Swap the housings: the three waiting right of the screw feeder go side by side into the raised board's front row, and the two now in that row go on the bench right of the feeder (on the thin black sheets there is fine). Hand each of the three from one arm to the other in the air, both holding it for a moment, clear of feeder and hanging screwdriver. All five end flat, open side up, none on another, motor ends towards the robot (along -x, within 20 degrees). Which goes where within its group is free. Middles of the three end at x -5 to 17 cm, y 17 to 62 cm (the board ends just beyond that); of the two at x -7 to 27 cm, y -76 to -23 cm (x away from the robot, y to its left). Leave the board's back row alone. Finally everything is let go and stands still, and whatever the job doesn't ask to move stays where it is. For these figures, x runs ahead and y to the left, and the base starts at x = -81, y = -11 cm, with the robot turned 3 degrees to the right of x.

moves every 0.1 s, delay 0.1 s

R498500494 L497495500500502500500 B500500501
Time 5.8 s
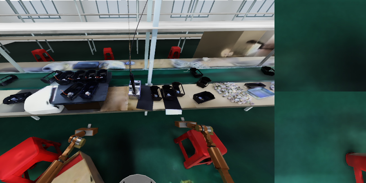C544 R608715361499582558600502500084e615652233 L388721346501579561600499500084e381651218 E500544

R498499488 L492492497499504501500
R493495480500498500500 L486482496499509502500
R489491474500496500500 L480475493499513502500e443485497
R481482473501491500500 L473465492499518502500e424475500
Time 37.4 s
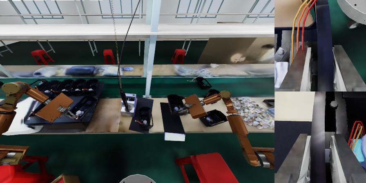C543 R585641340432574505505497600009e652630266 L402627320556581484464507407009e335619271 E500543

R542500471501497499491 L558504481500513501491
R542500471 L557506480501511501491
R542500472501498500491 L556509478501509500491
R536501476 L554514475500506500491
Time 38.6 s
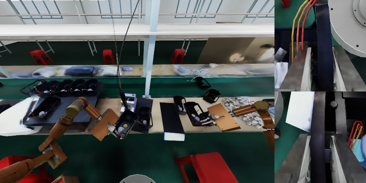C543 R613642321433574503499495600009e669624243 L475640300552582476451506413009e384634281 E500543

L561501511500492500491
L560501515501489499491
L559501518501486499491
L558501519500486500491
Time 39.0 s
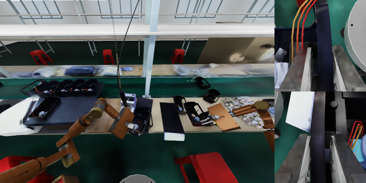C543 R613642321433574503499495600009e669624243 L501641306556582486467506406009e403633285 E500543

L559501520500487500491
L560500519500489499491e534482517
L560499518500491499491e531477523
L558499519500492500491
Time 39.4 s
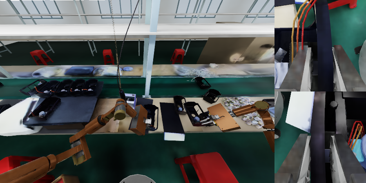C543 R613642321433574503499495600009e669624243 L524642314557582495483505402009e418628288 E500543

L559498518500493500491
L559499516500494500491e537470518
L558500516500494500491e534466519
L548506515501495499491
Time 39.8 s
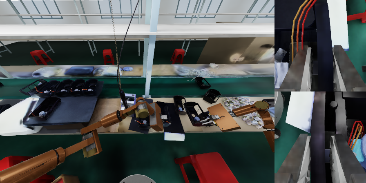C543 R613642321433574503499495600009e669624243 L552643323557582501496504400009e436617294 E500543

L540513511501495499491
L529522506500497500491e515485504
L518530504500498500491e506488507
L508532504
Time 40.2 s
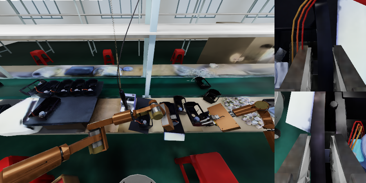C543 R613642321433574503499495600009e669624243 L566652325558581504501505400009e444611295 E500543

L501535502
L500529500
L500524499e496496506
L500516500e495492512
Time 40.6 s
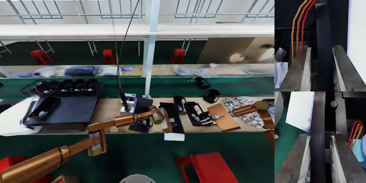C543 R613642321433574503499495600009e669624243 L566665325558581504501504400009e444611295 E500543

L499510502
L499507501
L500504500
Le498492509
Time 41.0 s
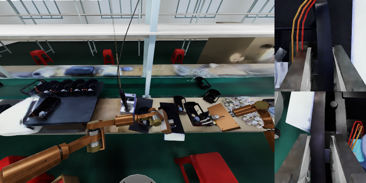C543 R613642321433574503499495600009e669624243 L566668327558581505502505400009e443610297 E500543

Le498492509
L499500502
hold
hold
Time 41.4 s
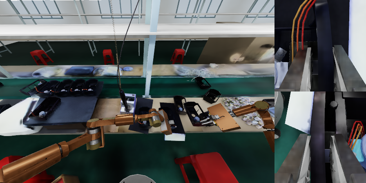C543 R613642321433574503499495600009e669624243 L566668326558581505501505400009e443608298 E500543

hold
L500501500
L500503500
L500503500
L500500500
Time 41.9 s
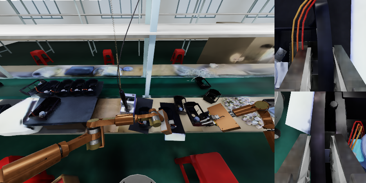C543 R613642321433574503499495600009e669624243 L567668326559581506501506400009e443608298 E500543

L500500500
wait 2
L500500500500500500525
L500500500500500500525
L500500500500500500511
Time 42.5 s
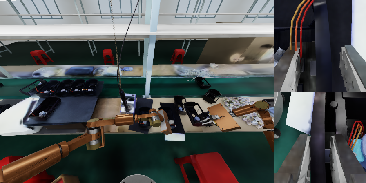C543 R613642321433574503499495600009e669624243 L567668327559581506501506400033e443608298 E500543

hold
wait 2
R493499498 L498495500
R486498497 L495491500
R471497494 L489483500
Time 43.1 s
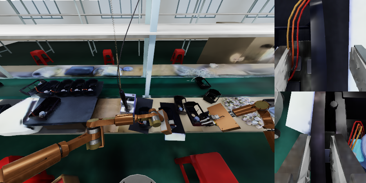C543 R611641320433574504499494600009e668625243 L566667326559581505501505400033e440608301 E500543

R458497490 L483477500e480489522
R448496488 L472472500499500502500e472487528
R442496487 L462468501500500504500
R439495486 L455470499499500504500
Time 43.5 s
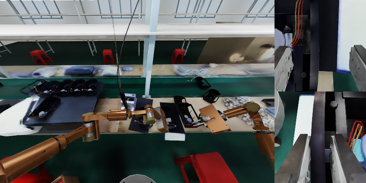C543 R593640316433574504500495600009e661630245 L556657325557582504501504400033e432605307 E500543

R439494486 L448474498498500505500
R439495486 L444476498498500505500
R440495486 L443476498499500505500
R440494486 L442477498499500506500
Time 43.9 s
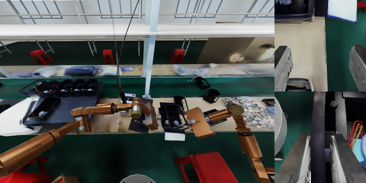C543 R563638309433574504500495600009e644638252 L531644323550587502501502400033e414603315 E500543

R439494486 L442477497498500506500
R439494487 L442476497498500506500
R439494486e455508520 L443476496498500506500
R439494486e453506518 L443476497498500506500e467494504
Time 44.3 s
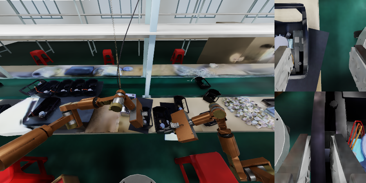C543 R537636303433574504500495600009e625642259 L506634321541591499500498400033e398599320 E500543

R440495486 L443476498498500506500e468495502
R439494487 L443475498498500506500
R439493489 L443474498498500506500
R438493492 L444474499498500507500
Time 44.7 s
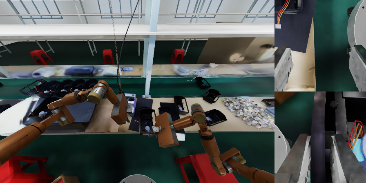C543 R514634298433574504499494600009e607644264 L484625320534594496500495400033e385596321 E500543

R438493494 L444474500498500507500
R438493496 L447476507498500506500e473490499
R438493497 L449480514498500505500e474492497
R438493497 L455486522499499504500
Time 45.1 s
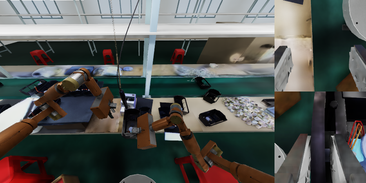C543 R487631296433574504499494600009e585641268 L460614321524597492500492400033e372589322 E500543

R438493498e458481517 L458490530
R438492498e459479518 L467495532
R438492498 L475499531499500501500
R444493497 L483499522
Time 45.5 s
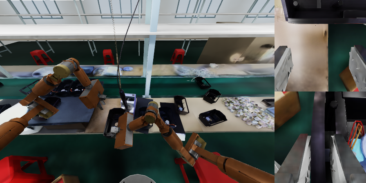C543 R460629295433574504499494600009e567634273 L444611334521597492501492400033e361585320 E500543

R451494497 L490499514
R467496498 L495500506e500503498
R480497499e488488508 Le502504499
R490499499e495493508
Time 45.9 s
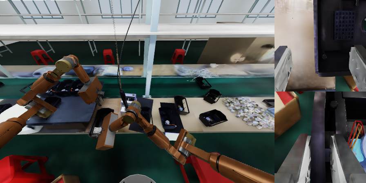C543 R441627294433574504499494600009e554627274 L440610339521597491501491400033e359584320 E500543

R498500500
hold
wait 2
L501504500
L501509500501500500500
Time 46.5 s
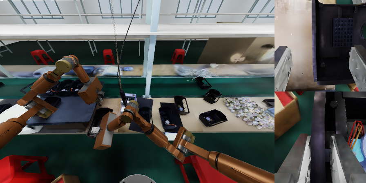C543 R441627294433574504499494600009e554626275 L440610339521597491501491400033e359585320 E500543

L501518500502500500500
L501525500
L501529500501499500500
L502530500502499501500
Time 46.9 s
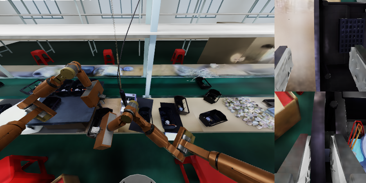C543 R441627294433574504499494600009e554626275 L441620339521598494501494400033e358590317 E500543

L501523499
L501516499
L501511500
L501507500e502508496
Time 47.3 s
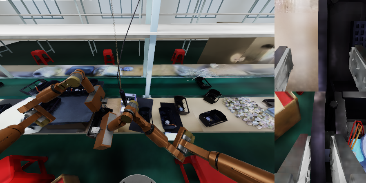C543 R441627294433574504499494600009e554626275 L441628339520598495502495400033e357594314 E500543

L501502500500500500466e502506497
L501500499500500499466
L500500500500500500487
hold
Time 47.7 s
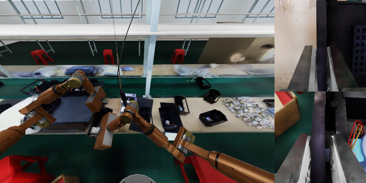C543 R441627294433574504498493600009e554626276 L442629339521598495501494400004e358596313 E500543

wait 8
R500500500500500499525
R500499500500500499525
R500500501501499500512
hold
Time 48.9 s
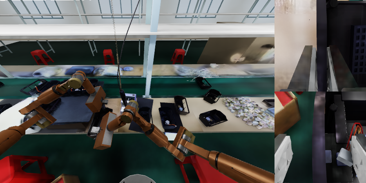C543 R441627294433574504499494600033e554625276 L441629339520598496502495400004e358596313 E500543

hold
hold
R503496500
R506493500
R514489501 L494499500
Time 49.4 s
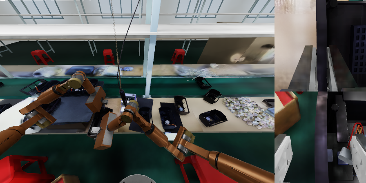C543 R441626294433574504499493600033e554625276 L441629339520598496502495400003e357595313 E500543

R521487503 L488498501
R531489510500501500500 L477496504
R540491514 L468495505499500499497
R546498520499502500500 L456493506
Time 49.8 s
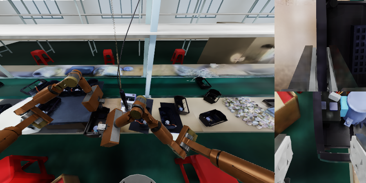C543 R455620297433574504499493600033e561627279 L433627341521598495501495400003e350594310 E500543

R550504525 L448491507498500500497
R553509528500502500500 L443492512e467492481
R554511530500503500500 L441493516e469493480
R555512530 L442495519
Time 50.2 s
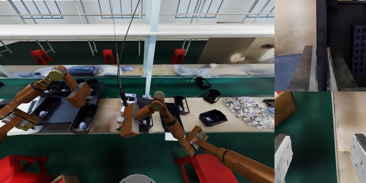C543 R477623309433574506502494600033e577632283 L409624346521597493500493400003e337590303 E500543

R555512529500502500500 L443497522
R556511527500503500500 L445498526
R556511525e538508493 L445499529501499501497
R557510523500502499500e537507492 L446500530
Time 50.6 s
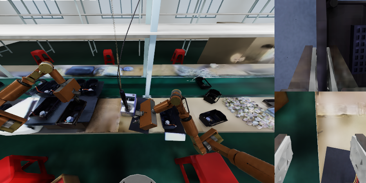C543 R501627321433574508505494600033e596636283 L384624356520598493500493400003e327585297 E500543

R558509520 L446500530502499501497
R559509520499502500500 L452503527
R559509520 L457506524e500498501
R559509519 L467510519e502502501
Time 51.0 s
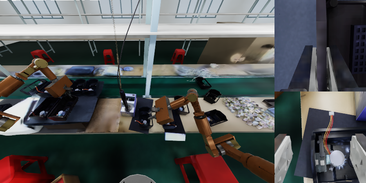C543 R526630330433574509507494600033e614637279 L363625368520598495501495400003e324581296 E500543

R559509519500502500500 L476514514501499500497
R559509519 L486516508
R559509519500502499500 L493517503
R559509519 L497514501
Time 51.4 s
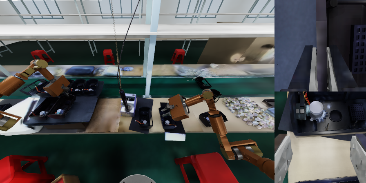C543 R551634338434574510509495599033e631635275 L356631373520598497501497400003e325582296 E500543

R559509519500502500500 L500511500
R559509519 L501507500
R559508519499502500500 L500504500
R559508519
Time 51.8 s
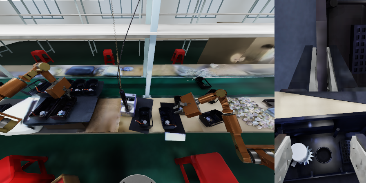C543 R574638345434574511511495599033e645632272 L356634373520598497501496400003e325583296 E500543

R559508519
R557508519500502500500
R555508518
R546506514
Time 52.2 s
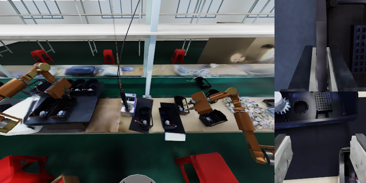C543 R598641354434574512513495599033e656626271 L356634373520598497501496400003e325584296 E500543

R537504512500502500500
R524502508
R515502505
R508501503
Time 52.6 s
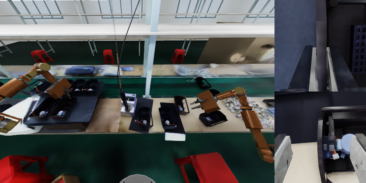C543 R613643358434574514515495599033e661622271 L356634373520598497501496400003e325584296 E500543

R502500501
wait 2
L500501500
L500503500
L500503500
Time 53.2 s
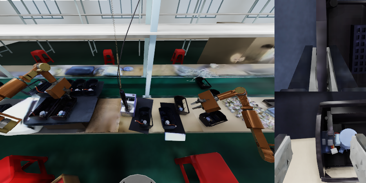C543 R614644359434574513515495599033e662622271 L356635373520598497501496400003e325584296 E500543

L500500500
hold
L500500500
L500499501
L500498501
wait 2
R500504500 L500500500500500500514
R499509501502500499500 L500500501500500500505
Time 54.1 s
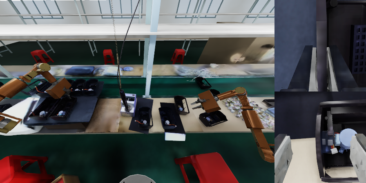C543 R614644359434574514515495599033e661622270 L356635373520598497502496400012e325584296 E500543

R496518502503499499500
R493525502504499500500
R489530502503500500500 L500493500
R487533502502500500500 L499488500
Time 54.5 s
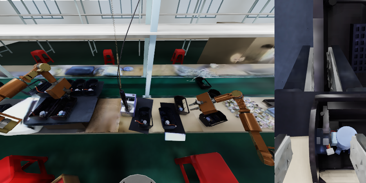C543 R611653360435574517514489598033e659625268 L356634373520598496501496400006e325583296 E500543

R486529502 L497475500500500500527
R486525501 L495464500500500500527
R489518501 L495461502501500500508
R491513501 L495461501
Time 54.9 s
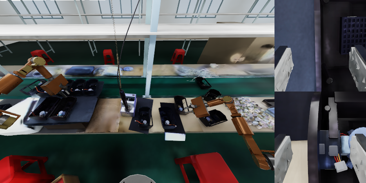C543 R606663361435573518514488598033e655629266 L354624373519598496501495400033e324579298 E500543

R494508500 L497472501
R497505500 L498482501
R499503500501500500466 L499491501
R500500500500500500466 L500498501
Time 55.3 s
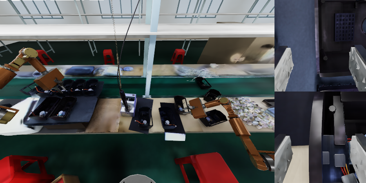C543 R604667361434573518514488598023e653630265 L353613373520598497501496400033e324575300 E500543

R500500500500500500487
R500500501500500500491
R500500500500500500491
R500500500500500500491
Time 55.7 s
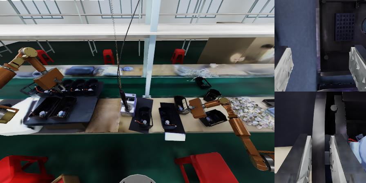C543 R604667361434573519513487598009e653630265 L353613373520598497501496400033e324575300 E500543

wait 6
R501494500 L507499498
R500488500 L513499495
R500476500 L526499490
R500466500 L537499485499500500500
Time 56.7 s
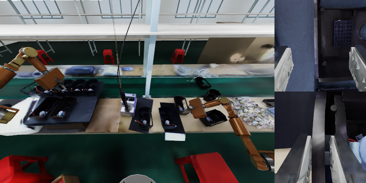C543 R604663360434574517514490599009e654629266 L359612371520598497502497400033e325576300 E500543

R498458500 L548500481
R495455497 L555500479
R485462490 L557499478499501499500
R475471484500498500491 L557499477e524518514
